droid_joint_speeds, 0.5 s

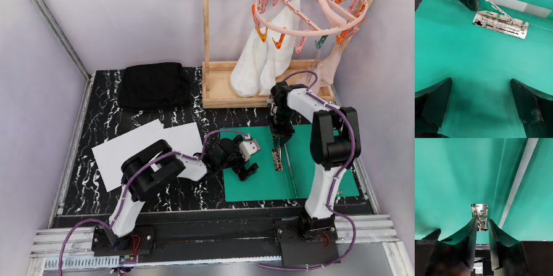R joints 7 118 84 -61 0 4, 324 -266 41, -7 -1 -100, 4 -100 1, 18. L joints -56 123 59 37 13 6, 266 -148 20, 30 -85 -44, -94 -33 0, 91. Camera -104 20 899, 48 -1 -88, -4 -100 -1

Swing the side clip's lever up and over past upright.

[0.00, -0.01, -0.01, 0.01, 0.00, 0.00, 0.80, 0.01, 0.00, 0.00, 0.00, 0.01, -0.01, 0.00]
